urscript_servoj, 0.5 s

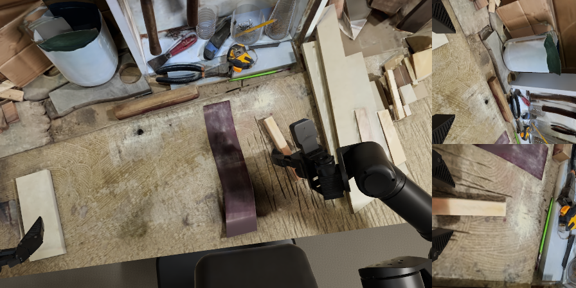R joints -2 -55 14 -135 -105 58 -60, 373 -204 32, 48 14 -87, 30 -96 1, 63. L joints 36 26 81 -146 26 66 -73, 271 448 229, 75 -32 -58, -38 -92 1, 108. Camera 153 32 993, 26 -3 -96, -13 -99 0
servoj([-0.0406, -0.9664, 0.2474, -2.3496, -1.8310, 1.0047, -1.0501]) # right
rq_move(106) # right
servoj([0.6284, 0.4530, 1.4078, -2.5519, 0.4542, 1.1527, -1.2825]) # left
rq_move(0) # left

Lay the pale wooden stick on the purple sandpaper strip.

servoj([-0.0563, -0.9459, 0.2717, -2.3339, -1.8102, 1.0102, -1.0510]) # right
rq_move(249) # right
